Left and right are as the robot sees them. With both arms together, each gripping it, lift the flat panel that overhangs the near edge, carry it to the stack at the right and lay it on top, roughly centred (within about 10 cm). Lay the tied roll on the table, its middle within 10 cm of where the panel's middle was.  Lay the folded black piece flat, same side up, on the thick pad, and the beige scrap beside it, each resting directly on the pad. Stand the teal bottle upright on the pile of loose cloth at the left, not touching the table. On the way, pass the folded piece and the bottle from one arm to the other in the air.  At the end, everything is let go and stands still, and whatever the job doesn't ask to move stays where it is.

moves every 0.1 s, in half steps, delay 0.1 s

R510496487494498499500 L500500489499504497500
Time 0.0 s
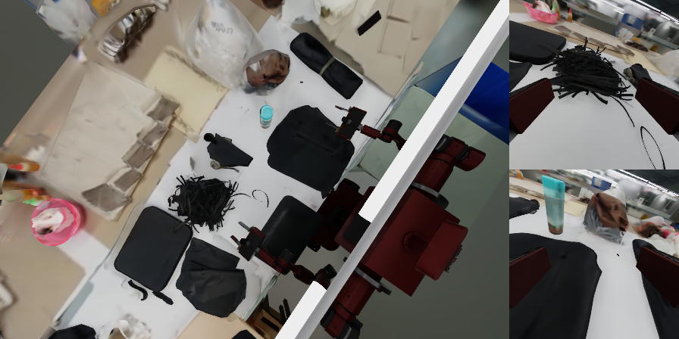C588 R605779337420532551544473586092e737780280 L474782180425537554546471584092e588793103

R521494476486496498500 L500496474500506496500
R545486447469490497500 L500494445501514487500
R564478423453486497500 L500496424502522481500
R560484408453486493500 L500494406500526480500
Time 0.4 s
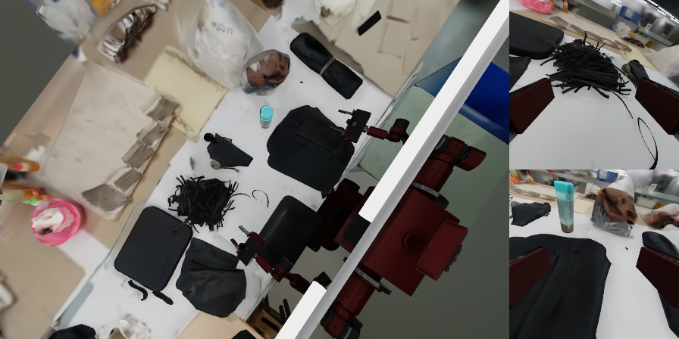C588 R611776328418541541539488591092e742777282 L474783172433542560550466580092e580789089

R548492401456486490500 L503494399500530476500
R525506389459486489495 L505494398498530475500e408308270
R508518381463488486495 L506496400498530475500
R496522378464490487495 L515502406498530475500
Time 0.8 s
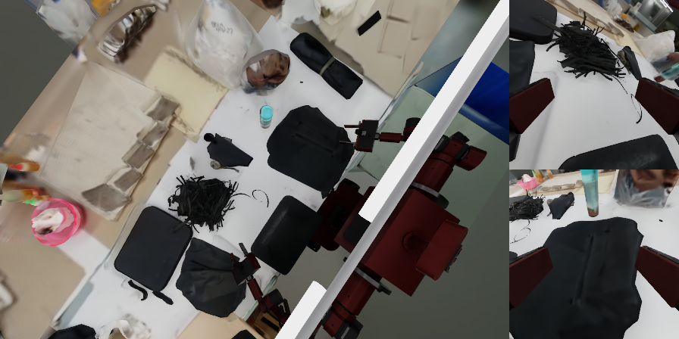C588 R619777306419557517531516594088e747772287 L474782151455552573558455568092e562762045

R491522380466490487500 L522506409499526473500
R490524378465490485495 L534510412500524470500e501430468
R489524375465490485500e420548433 L543510416500522470500
R488522377464490487495e434534421 L552514427499520471494
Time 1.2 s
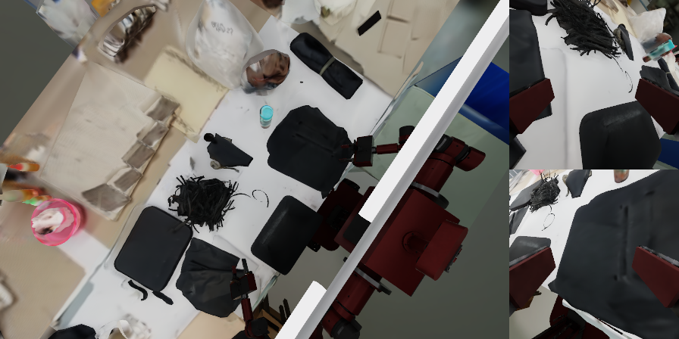C588 R618782280426567495527537589082e733782279 L479784132479559578561445558092e557735028

R489522380464490487500 L558522432498518475494
R491524380467490486494 L566528439495514476494
R491524380467490486495 L572532444493512475495
R490524378465490485495 L577536448493512477494e529506499
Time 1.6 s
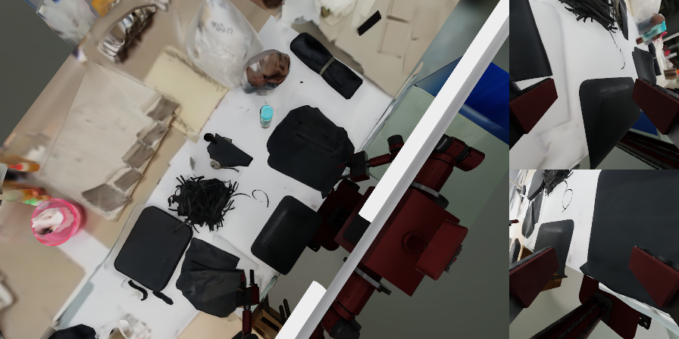C588 R615787251435570469525558578074e722786261 L494790117502563578555434552083e562734027

R492524374463490484500 L582540451493512477495e533508499
R493524377465492485495e492482418 L582540451494512478493
R492524379465492485495e496478424 L582538451493510477495
R492526379465490485494 L582538451492510479494
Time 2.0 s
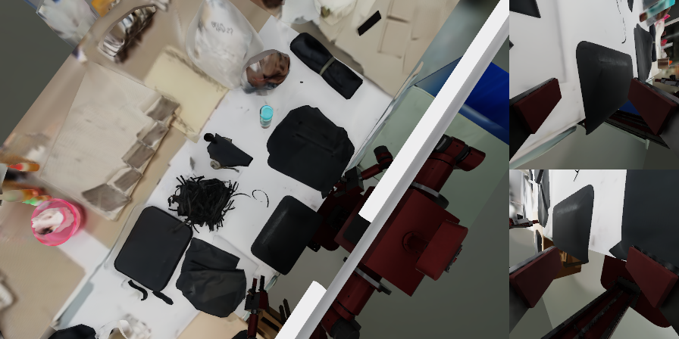C588 R613792225446566448528573562067e718784246 L510798106519565574547428551074e568734027

R491526380466490487500 L585540450492512479495
R490536402474494489500 L584538452493512477494
R490548424482496492500 L580538452493510477495e518502499
R487558449491496496500 L568532460493508482494e517508501
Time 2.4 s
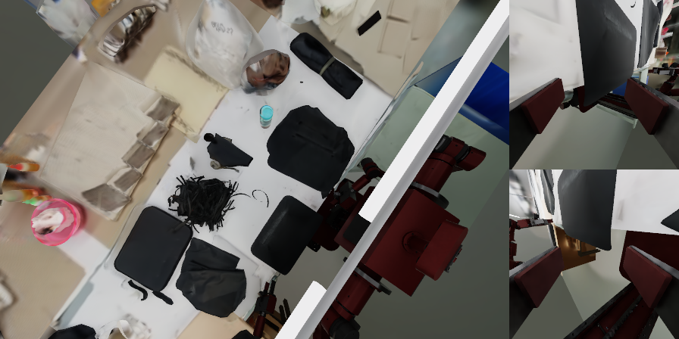C588 R611800204454558433532581549064e718781237 L528806096535564568538423552066e571732025

R486562468 L555524469495508487500
R490546483 L536516478497506492500
R495528491 L522510485496504494500
R499514497 L509504493
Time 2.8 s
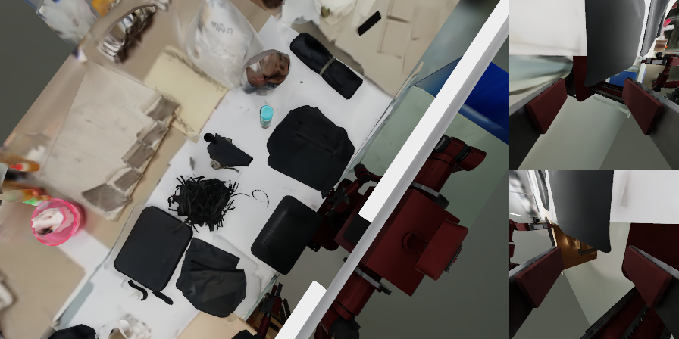C588 R609809199455558432532582548064e718780236 L535810091542563566535422552062e573733026

R502504501 L503502497
hold
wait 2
R499506497 L504504506
R495510491 L507508509
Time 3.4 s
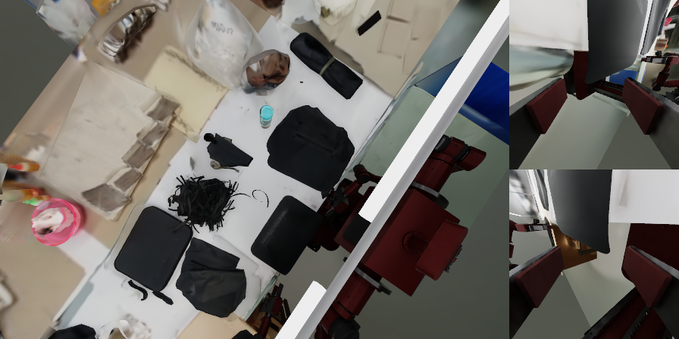C588 R609810198455558432532582548064e718780235 L536811091543563565534422552062e573732025

R490520483 L514518519
R484530476 L520528528
R482534470 L522532534
R480536470498502499500 L524534535
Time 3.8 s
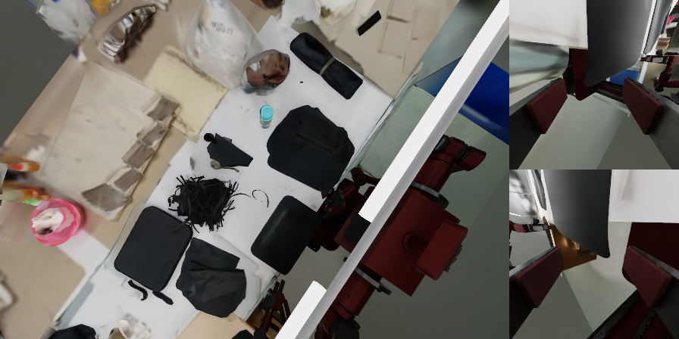C588 R606815194455558432532582548064e717780234 L540815095543563565534422553062e574734026

R480536470 L526536535
R481536468 L526536535
R483530473 L521530531e514528513
R486526477 L517526527e512526512
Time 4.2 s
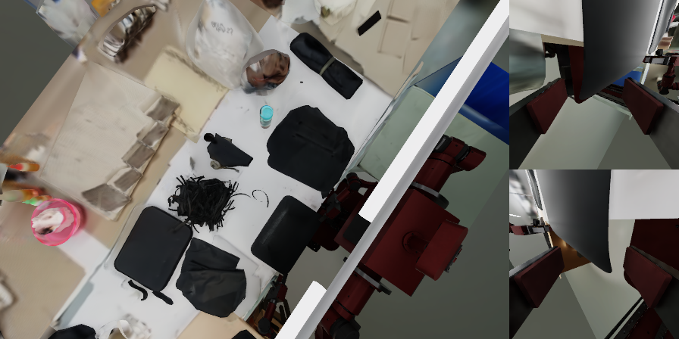C588 R602823188455557432533582547064e714780232 L545823102543563564534422553062e576738028

R489518484 L511518520
R495510491 L506510511
R497504497500500500460 L503504503502500501460
R500502500500500500460 L502500501502500501460
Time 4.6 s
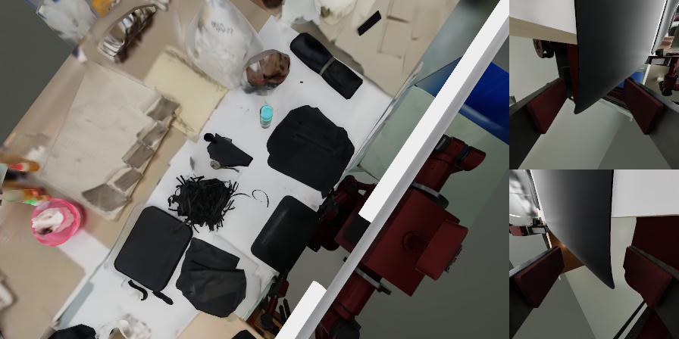C588 R600826185455557432533582547052e712780231 L547826106543563565535422553050e577742029

R502502501500500500460 L500500500500500500461
R500500500500500500472 L500500500500500500473
R500502500499500497477 L500500500498500499475
R502502501499500497477 L498500499498500499475
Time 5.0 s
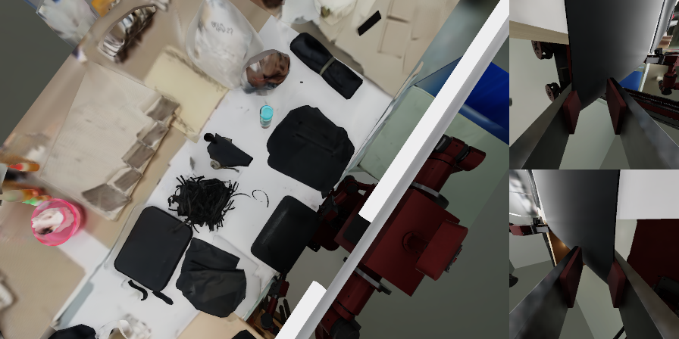C588 R600825185454557432531582547023e712780231 L548825106543562565535422551025e577742029

R501502503500500500477 L500500500500500500475
hold
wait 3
R501494503 L499494502
R502486505 L500486504
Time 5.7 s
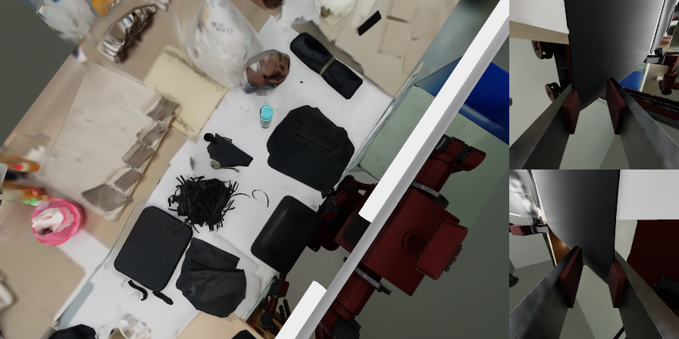C588 R600825185455557431532582547023e712780231 L548825106543562565535422551025e577742029

R503472512 L503472512
R505460518 L505460518
R509454530 L510454528
R513452541 L514454539
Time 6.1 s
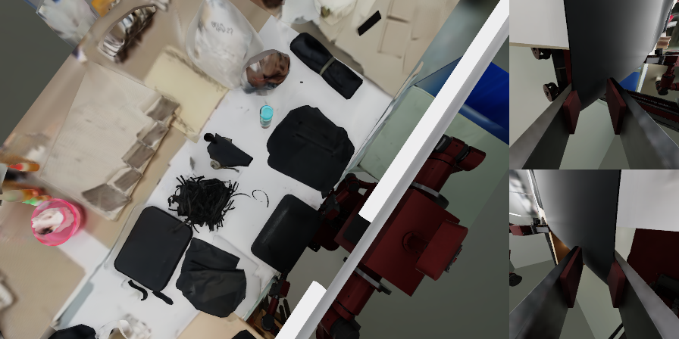C588 R600819188454557432531582548023e712780232 L548819109543562565535422551025e578740028

R518458558 L519462556
R521464572501500498490 L522468571501498498490
R526470590503500497490 L525474587
R529472600 L529478598503500499490e488540519
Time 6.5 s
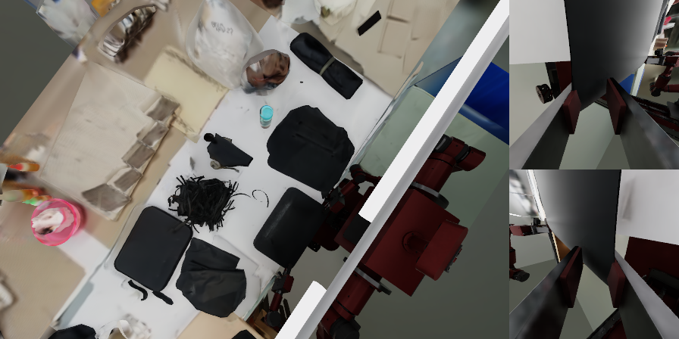C588 R605810201455558432533582548023e713782236 L553811122543562566534421552026e578740029

R531474605503500499490 L530480602e484552526
R532474608503500497490 L529480604504500500490
R531476609 L530482607
R529478609503498499490 L530484607
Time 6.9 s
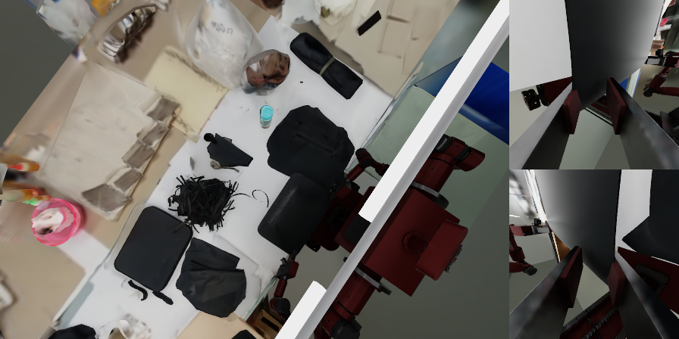C588 R612803225456559433534580549023e713787251 L560807146544560566532420551025e574753036

R531480609 L529486609504502502490
R531482609504500500490 L531486609
R532486612 L532490612504500500490
R532488612 L529490613
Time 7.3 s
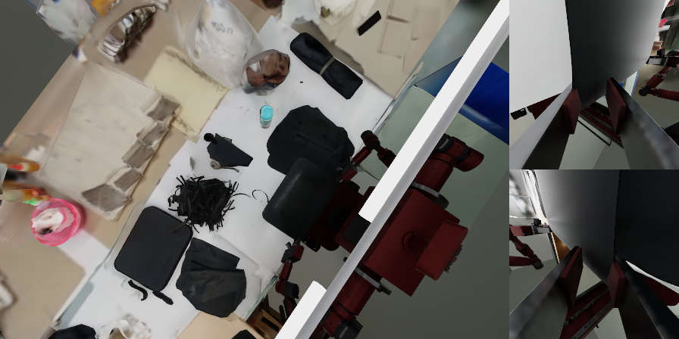C588 R619800248457561434535579550023e713790268 L567806169545559567531420550025e571771052

R532492617503498499490 L532492617
R532494621 L533494619504500502490
R533496619 L535496620
R534498617503500499490 L534500617504500500490
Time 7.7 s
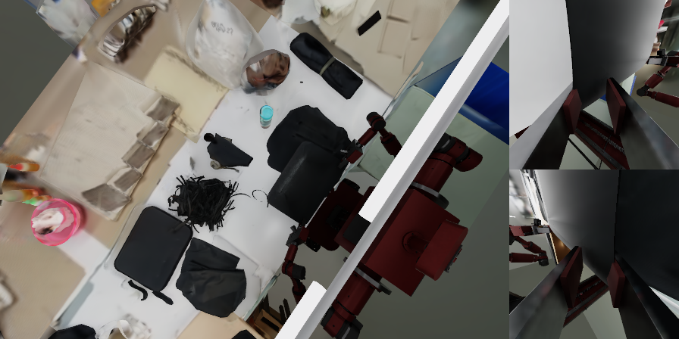C588 R624798270458562434534579551023e714790283 L573805190544559568531419550025e575786074

R534498617 L534500617
R535500615 L534500617
R534502613503500499490 L534500613504500500490
R531502609 L532502608
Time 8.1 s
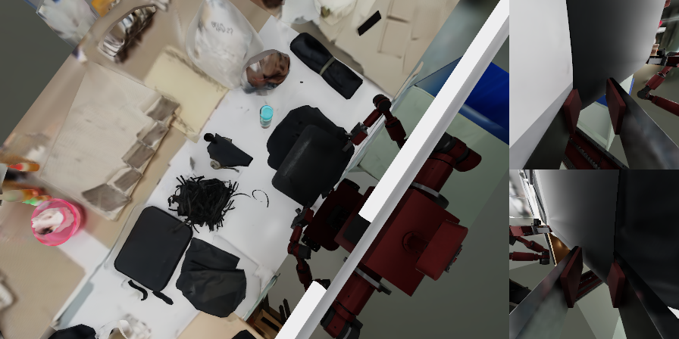C588 R632799294458563434535578552023e716787299 L580806215544558569531418549025e581794099

R526504594 L526506594
R524508580501500498490 L523510582
R519516563 L519516563
R513522549 L514522548
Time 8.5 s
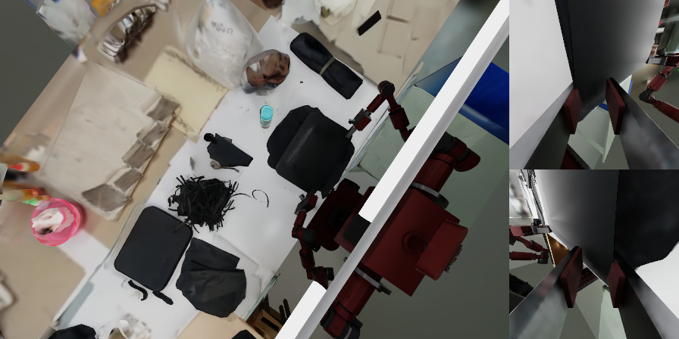C588 R637800313459563435535577553023e718783310 L586808233545557569530418548025e584796116

R510528533 L509526530
R507530518 L505528519
R503526512 L503526512
R502522510 L503524508
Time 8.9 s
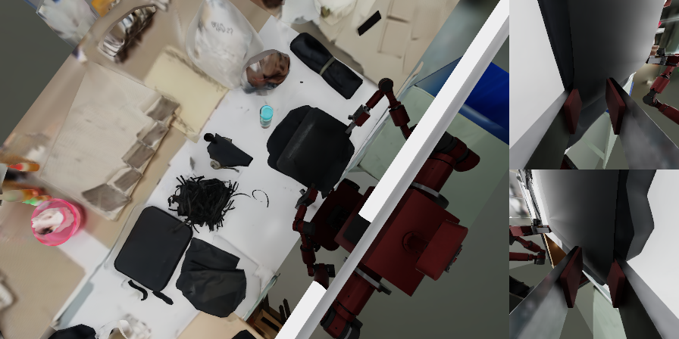C588 R639806319459564435535577553023e719782312 L588814239544557569530418548024e585795119

R503516508 L502516505
R502510505 L501510503
R502504501 L499504502
hold
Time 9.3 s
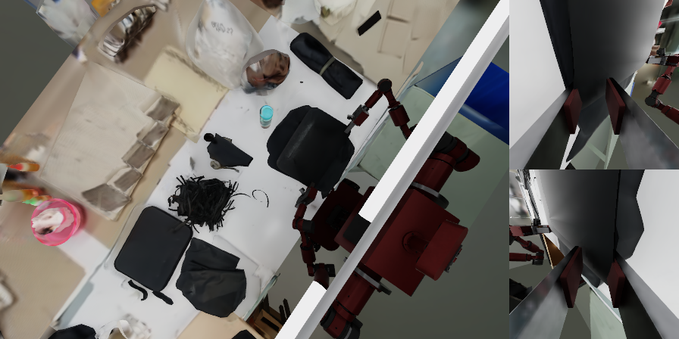C588 R639809321459564435535577553023e719781312 L588817241544557569530418548024e586795120

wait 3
R500500500500500500516 L501500498501500498514
R500500500500500500516 L501500498503500499514
R500500500500500500509 L500500500502498501509
L498502499
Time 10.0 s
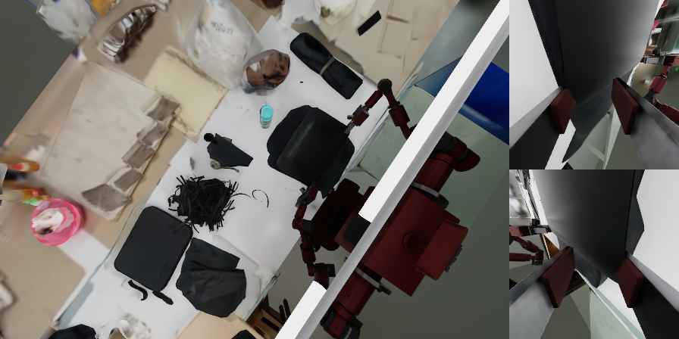C588 R639809321459564435535577553039e719781312 L589815241545555570530416546038e586795120

hold
hold
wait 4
R505496509 L495500491
R510494517 L490498483
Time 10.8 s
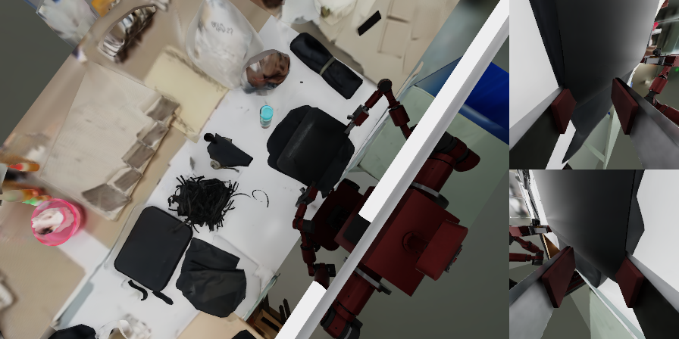C588 R639809321459564435535577553039e719781313 L588816241545555571530417546037e586795119

R522488534 L476494465
R532482547 L468490453
R523444543 L453458458
R508408532 L443430464
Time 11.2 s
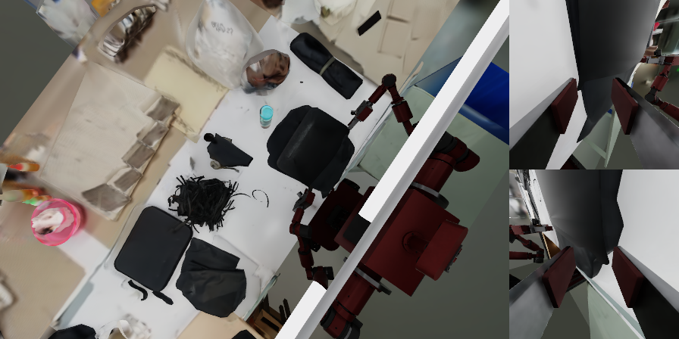C588 R644803328459564435536577553039e720778318 L582813232545556569530417548037e581796115

R477406512508502506500 L429416478502494501505
R452418494514504513500 L421414487504488500505
R420446469520506520513 L409420498507478499516
R394468452526508526513 L400428504510470498515
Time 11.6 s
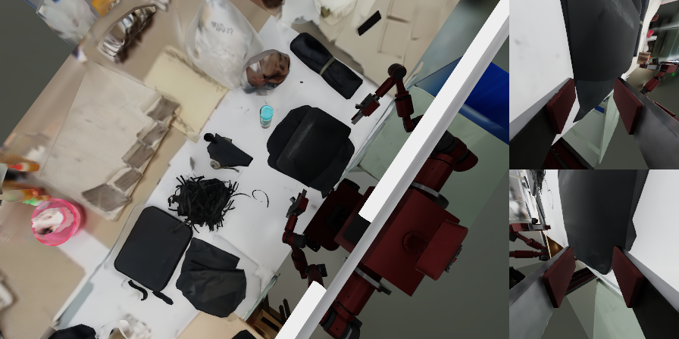C588 R635786328452566442531574559048e714779321 L565795229539554575525416548053e573796117

R388476442527510529514 L397434505510468498518
R388478442527512527510 L395434505510466498514
R387480444527512527513 L396432503512468498518
R385478443527510527510 L397430501512470498515
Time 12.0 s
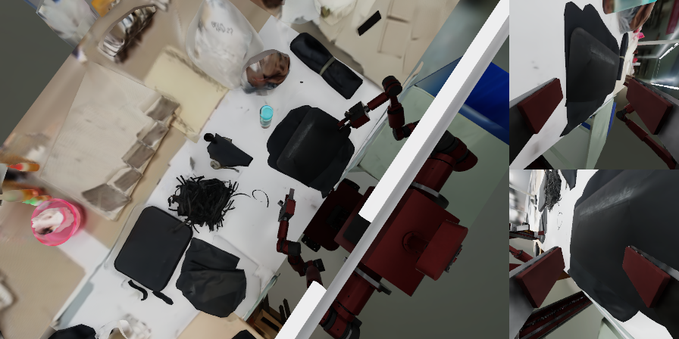C588 R611782316434564461522566571069e705786310 L544781230520547586511412546082e570795122

R387484444526510525512 L398428499512470498510
R387488444527510523510 L398428499512472498505
R386494446526510520513 L401426496511476500500
R386500446526508520510 L400424494508478501500
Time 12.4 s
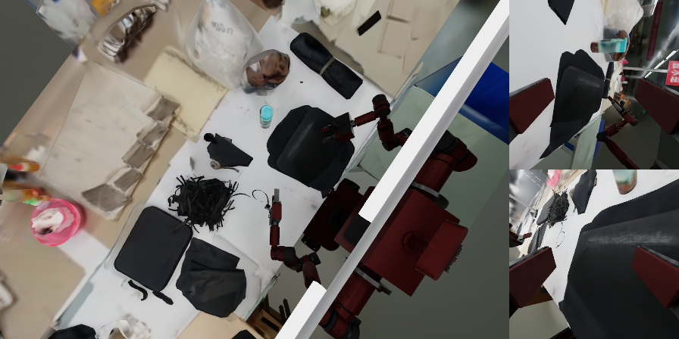C588 R590780306423559477518556581085e695791298 L525768230505541591502409541091e564794128

R387506449526508516500 L399420491509478500500
R387510449525510513500 L399418491510478502500
R386516450526508511500 L413428490510482502500
R388524451525508509500 L425440491508486501500e442480514
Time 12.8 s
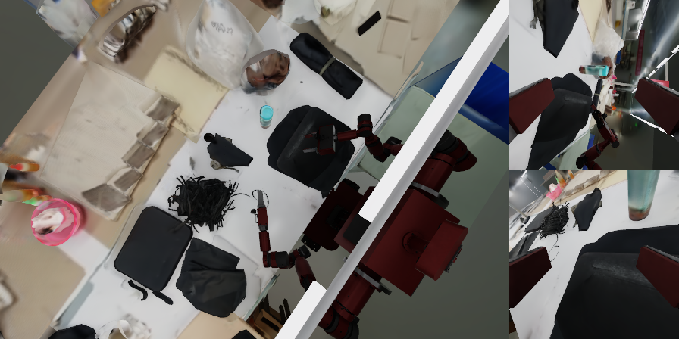C588 R566782296416553493518541589092e684794283 L504752229490535593496406534091e551790136

R387530453524508506500 L450460494506490502500
R387534453522508505500 L469474495504494502500
R386534452523508503500 L486488498
R387536453523508501500 L496496498
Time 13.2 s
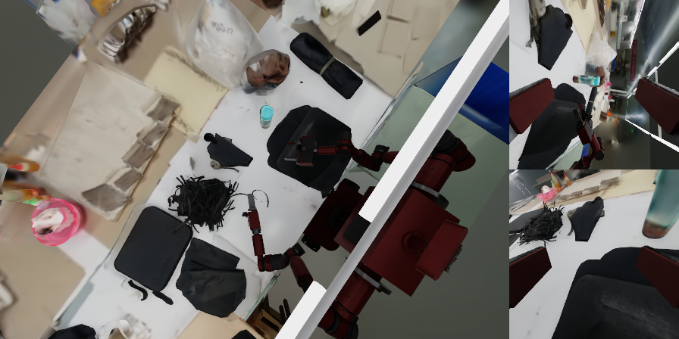C588 R542789287413550508523525594092e672793269 L495744228484531594494405531091e544788138

R387536453523508501500
R386536452523508503500
R388536456523506503500
R395538461521506502500
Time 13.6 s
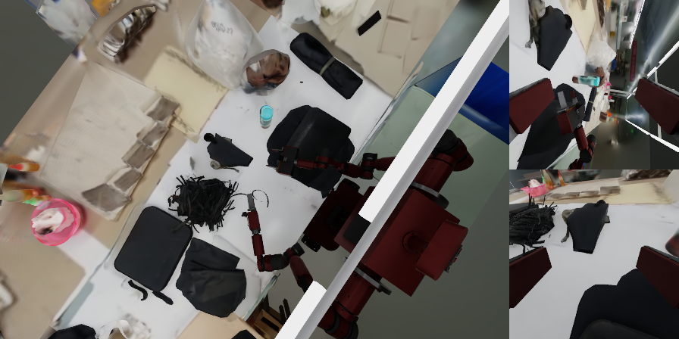C588 R518797278414546522529509595091e657788257 L495744228484531594494405531091e544787138

R411542474514504502500
R426546485511502500500
R444546504506502501500
R455542509
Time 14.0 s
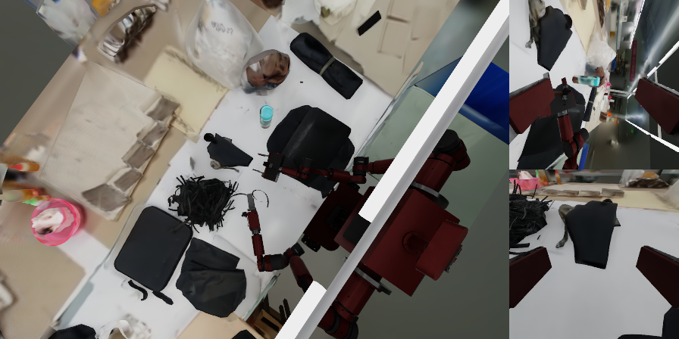C588 R501807274414542529532500595091e643782252 L495744228484531594494405531091e544787138

R470530509
R482518505
R493506501
hold
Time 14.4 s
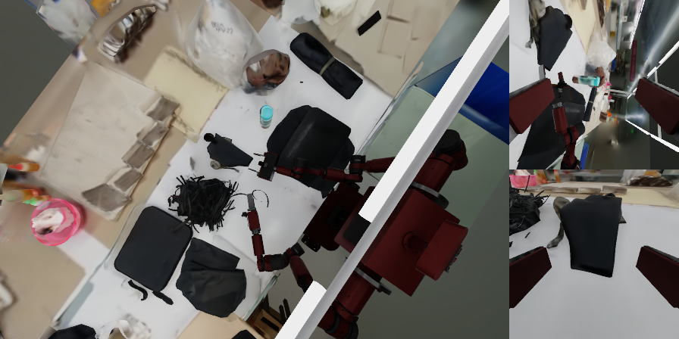C588 R495813275414542529532499595091e638779254 L495744228484531594494405531091e544787138

hold
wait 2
R494504504
R487508505
R474516509
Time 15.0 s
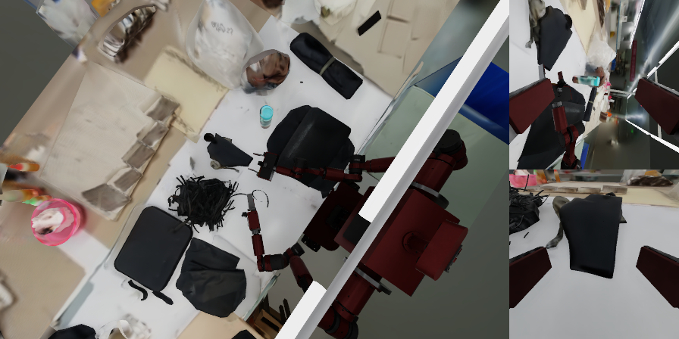C588 R494813276414542529532499595091e636778255 L495744228484531594494405531091e544787138

R462522512
R461522514498498499500
R465522511
R477518507
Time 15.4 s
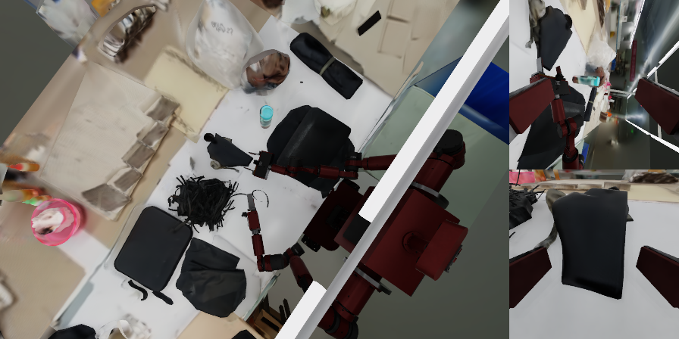C588 R487818278414543528531500595091e630775258 L495744228484531594494405531091e544787138

R489512504
R497508501
hold
hold
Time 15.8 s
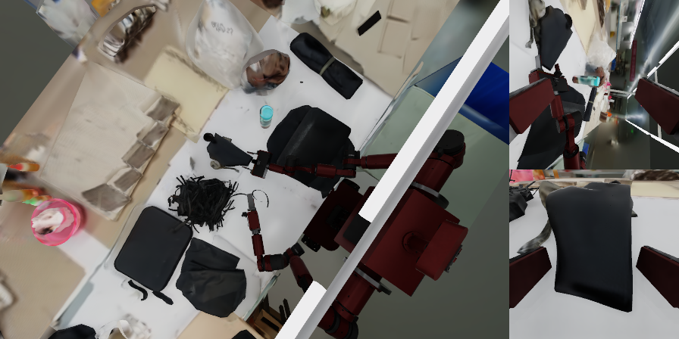C588 R485821279414543528531500595091e626772260 L495744228484531594494405531091e544787138

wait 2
R500502500
R500504500
R500506500
R500508500
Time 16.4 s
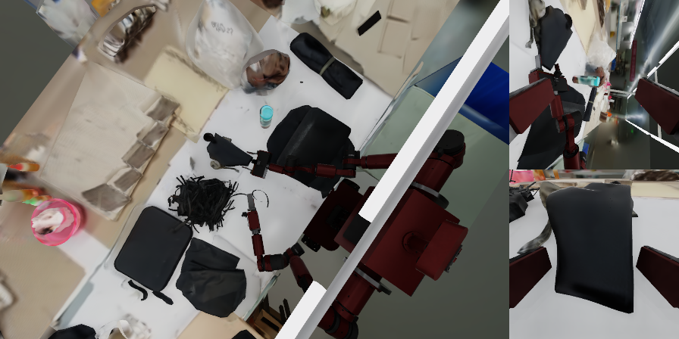C588 R485821279414542528531500595091e626772260 L495744228484531594494405531091e544787138

R500500500
R500500500
hold
hold
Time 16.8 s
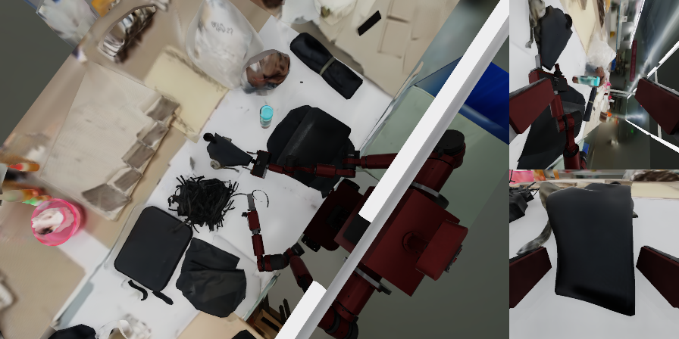C588 R485821279414542528531500595091e625772260 L495744228484531594494405531091e544787138

R500502500500500500460
R500500500500500500460
R500500500500500500460
R502502501500500500460
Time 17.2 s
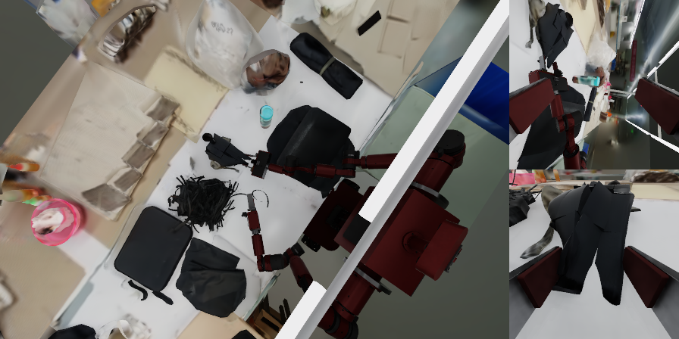C588 R484820278413541528531501595046e625772260 L495744228484531594494405531091e544787138

R502504501500500500460
R500500500500500500468
R500500500500500500469
R500500500500500500469
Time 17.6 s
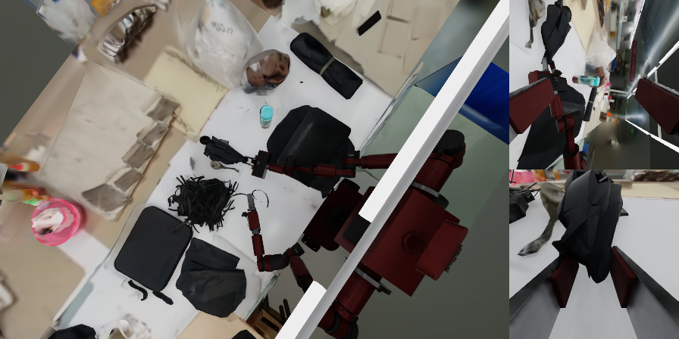C588 R484821279413542528531500595032e625772260 L495744228484531594494405531091e544787138

hold
hold
hold
hold
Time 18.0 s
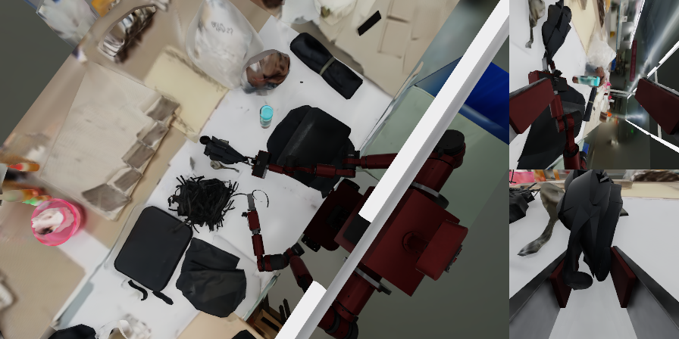C588 R484821279413542528531500595032e626772260 L495744228484531594494405531091e544787138

hold
R502490501
R504480502
R509460504
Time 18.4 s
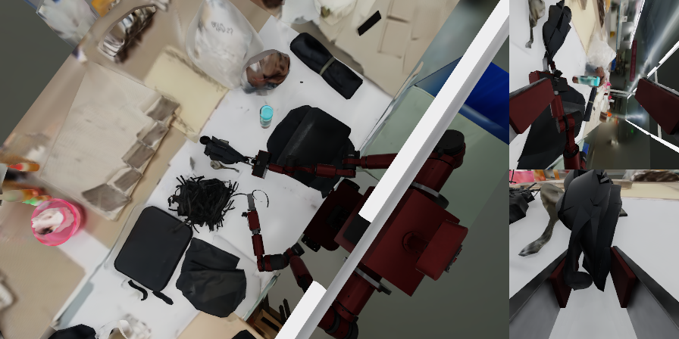C588 R485819279414542528531500595032e626773260 L495744228484531594494405531091e544787138

R515444506
R517436505
R520434504
R524430506499492502490
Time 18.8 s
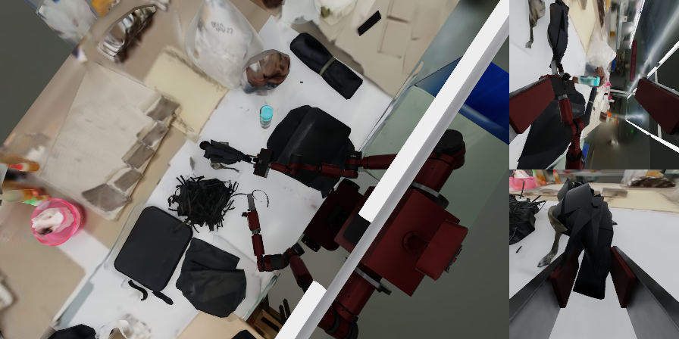C588 R488808280414542528531500595032e631776260 L495744228484531594494405531091e544787138

R530430506500486500490
R539432510498482499490
R542430508499476502490
R546432509499472502490
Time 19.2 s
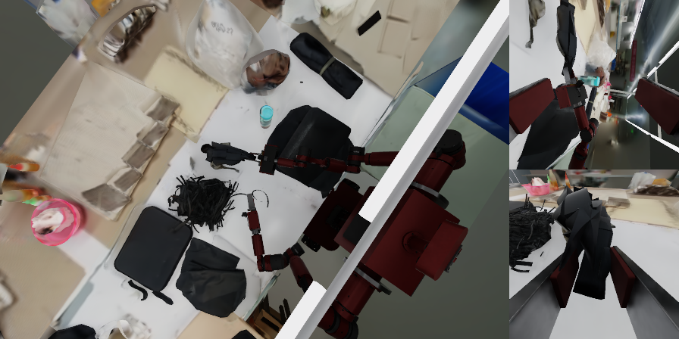C588 R495793281411542518520500598031e637781268 L495744228484531594494405531091e544787138

R551432509500470500490
R552430510500470500490
R552426512500468500490
R550426511500468500490
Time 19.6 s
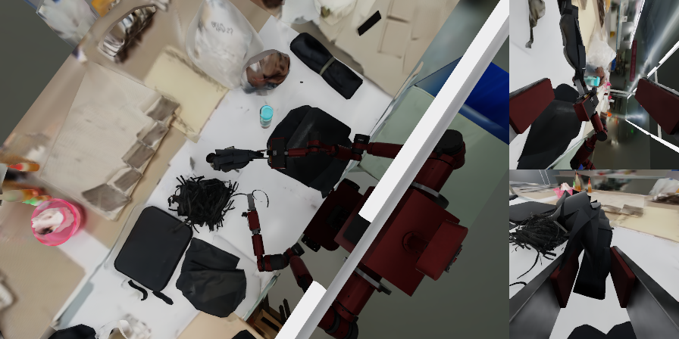C588 R506779282410543497497501600031e642784286 L495744228484531594494405531091e544787138

R552428512500470500490e503488573
R552426510499468502490e501482568
R552426510499468502490
R545434511502472501490
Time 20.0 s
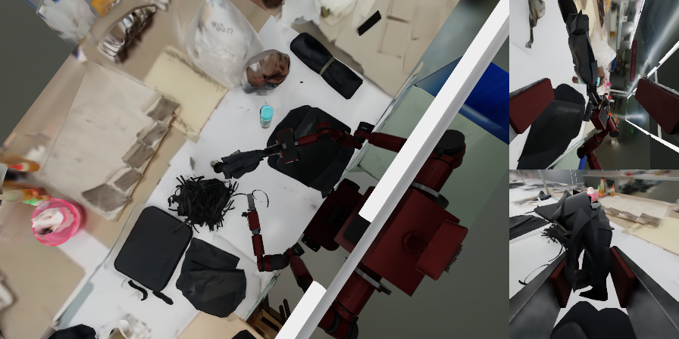C588 R517764283413543475473501596031e642781302 L495744228484531594494405531091e544787138

R540440509502476501490
R528458506500484500490
R515474505500490500490
R506488501
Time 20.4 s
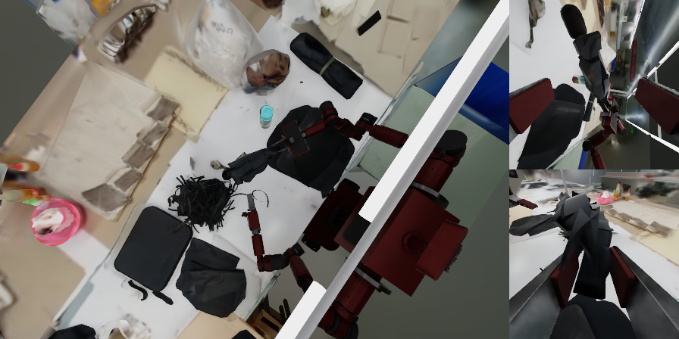C588 R524753285418543463459500591031e641777312 L495744228484531594494405531091e544787138

R502496501
hold
hold
hold
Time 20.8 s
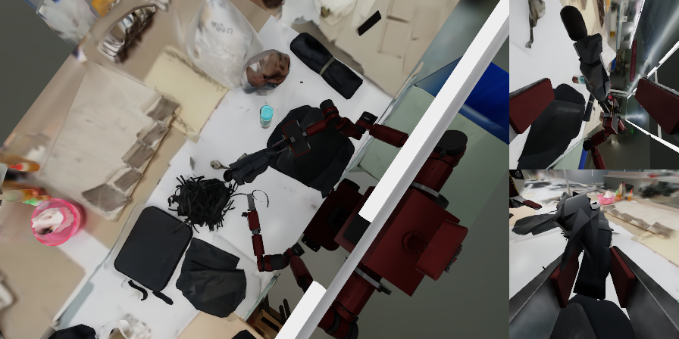C588 R525753285418543461457500591031e640776313 L495744228484531594494405531091e547788140

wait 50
L503504512502494501500
L509508524506488502500
L525514548513474501500
L534522567517462501500
L537526575520460500500
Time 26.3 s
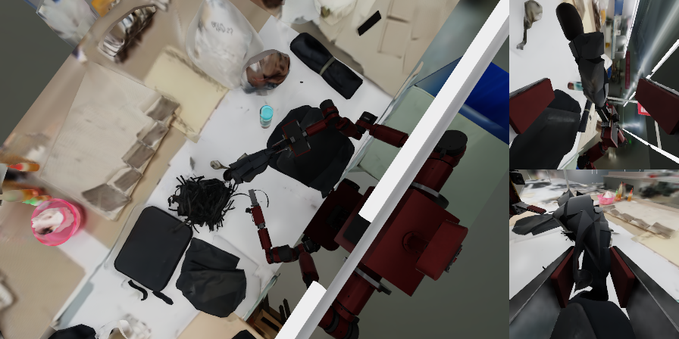C588 R525753285418543461457500591031e640776313 L498746237466523591492403521091e568788148

L533528575520462500500
L514522563512476498500
L497518551505488498500
L481508544502494501500
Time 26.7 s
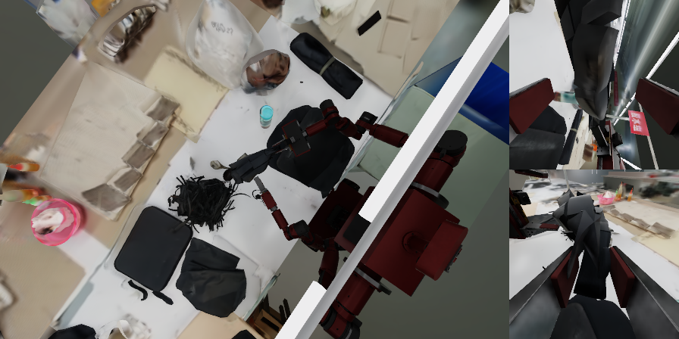C588 R525753285418543461457500591031e640776313 L501750251449514585489401510091e598782159

L477508542
L475504537
L479502532
L487502520
